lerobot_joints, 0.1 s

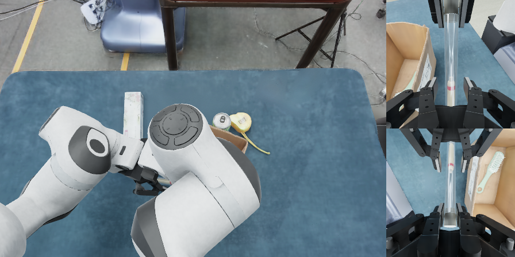R joints 54 -15 -20 -138 -9 120 -79, 373 -21 253, -3 -8 -100, 96 -29 -1, 19. L joints -30 -1 21 -143 -54 120 91, 394 44 177, -20 -68 -70, -96 29 0, 41. Camera 257 -17 873, 39 0 -92, 3 -100 1
{"right_j1.pos": 53.5, "right_j2.pos": -14.6, "right_j3.pos": -19.9, "right_j4.pos": -138.0, "right_j5.pos": -9.1, "right_j6.pos": 119.8, "right_j7.pos": -78.7, "right_grip.pos": 22, "left_j1.pos": -29.9, "left_j2.pos": -1.2, "left_j3.pos": 20.8, "left_j4.pos": -143.1, "left_j5.pos": -53.8, "left_j6.pos": 119.9, "left_j7.pos": 90.6, "left_grip.pos": 48}

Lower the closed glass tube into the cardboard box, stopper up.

{"right_j1.pos": 53.5, "right_j2.pos": -14.6, "right_j3.pos": -19.9, "right_j4.pos": -138.1, "right_j5.pos": -9.1, "right_j6.pos": 119.9, "right_j7.pos": -78.7, "right_grip.pos": 0, "left_j1.pos": -29.2, "left_j2.pos": -2.6, "left_j3.pos": 21.4, "left_j4.pos": -142.9, "left_j5.pos": -51.4, "left_j6.pos": 118.8, "left_j7.pos": 89.0, "left_grip.pos": 50}
